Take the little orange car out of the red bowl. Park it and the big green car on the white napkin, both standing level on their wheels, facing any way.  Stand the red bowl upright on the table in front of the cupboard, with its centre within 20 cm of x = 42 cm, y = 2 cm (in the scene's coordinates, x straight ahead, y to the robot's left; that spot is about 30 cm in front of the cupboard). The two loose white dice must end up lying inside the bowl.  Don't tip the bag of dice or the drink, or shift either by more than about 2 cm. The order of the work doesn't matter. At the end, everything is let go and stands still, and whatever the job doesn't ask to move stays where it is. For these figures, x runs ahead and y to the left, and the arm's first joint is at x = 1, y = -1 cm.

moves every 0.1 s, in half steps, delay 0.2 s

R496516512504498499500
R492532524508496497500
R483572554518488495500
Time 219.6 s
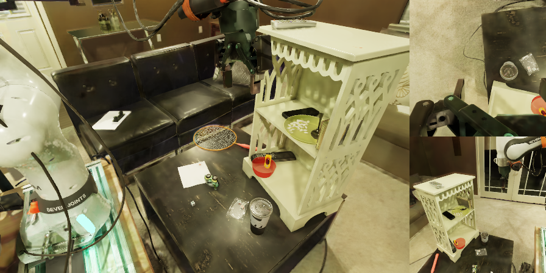C536 R523555358506598479450521584084e407471334

R472606581526484492500
R461632600532478491500
R453644606537476490500
R450646605537476490500
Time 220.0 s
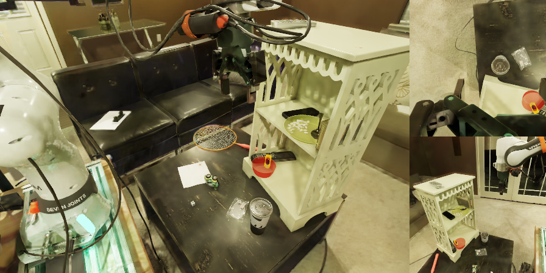C536 R521567368510599488446516582084e407471334

R452646604537476490500
R457646601535476491500
R461648600532476491500
R469652598528478491500
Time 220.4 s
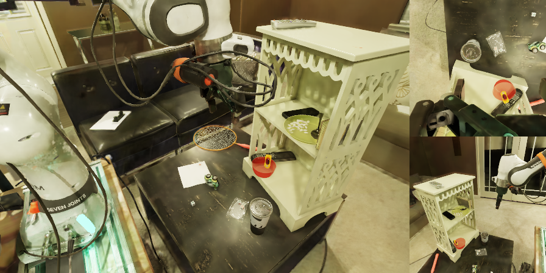C536 R515589384516598508437504577084e412470334

R474656594523480492500
R482662589516480492500
R490666586512480489500e632554717
R500660579506480487500e616570725
